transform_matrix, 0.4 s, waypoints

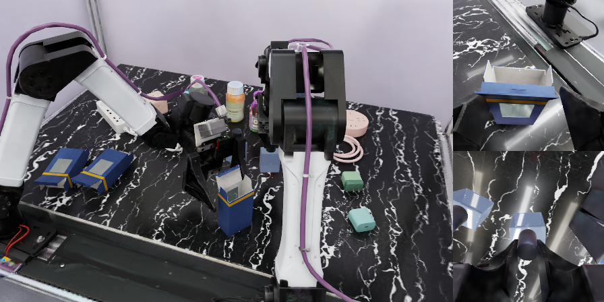R 416 -132 90, 39 16 -91, 39 -92 0, 23. L 204 -113 94, -51 -86 -11, -86 50 10, 86. Camera -305 -324 651, 72 31 -63, 40 -92 0
right matrix: 0.836 0.386 0.390 0.416 0.351 -0.923 0.160 -0.132 0.422 0.003 -0.907 0.090; gripper: 0.023
left matrix: 0.036 -0.861 -0.507 0.204 -0.143 0.498 -0.855 -0.113 0.989 0.104 -0.105 0.094; gripper: 0.086

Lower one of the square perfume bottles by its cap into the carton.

right matrix: 0.837 0.385 0.389 0.416 0.351 -0.923 0.160 -0.132 0.420 0.003 -0.907 0.090; gripper: 0.018
left matrix: 0.012 -0.888 -0.459 0.230 -0.133 0.454 -0.881 -0.090 0.991 0.072 -0.113 0.172
